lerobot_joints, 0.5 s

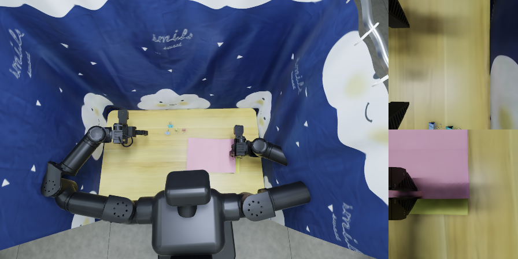R joints -99 -83 123 -135 -148 23 -65, 261 -277 47, 0 0 -100, -12 -99 0, 9. L joints -83 78 -84 -113 147 54 64, 409 300 122, 21 -1 -98, -7 -100 0, 108. Camera 58 -39 1273, 29 0 -96, -6 -100 -1
{"right_j1.pos": -98.6, "right_j2.pos": -83.1, "right_j3.pos": 123.2, "right_j4.pos": -135.2, "right_j5.pos": -147.8, "right_j6.pos": 22.8, "right_j7.pos": -65.2, "right_grip.pos": 9, "left_j1.pos": -83.2, "left_j2.pos": 78.1, "left_j3.pos": -84.0, "left_j4.pos": -113.1, "left_j5.pos": 146.9, "left_j6.pos": 53.5, "left_j7.pos": 64.2, "left_grip.pos": 100}

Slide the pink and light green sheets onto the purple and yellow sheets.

{"right_j1.pos": -98.8, "right_j2.pos": -84.7, "right_j3.pos": 123.3, "right_j4.pos": -134.7, "right_j5.pos": -147.3, "right_j6.pos": 24.7, "right_j7.pos": -64.9, "right_grip.pos": 0, "left_j1.pos": -83.2, "left_j2.pos": 78.1, "left_j3.pos": -84.0, "left_j4.pos": -113.1, "left_j5.pos": 146.9, "left_j6.pos": 53.5, "left_j7.pos": 64.2, "left_grip.pos": 100}
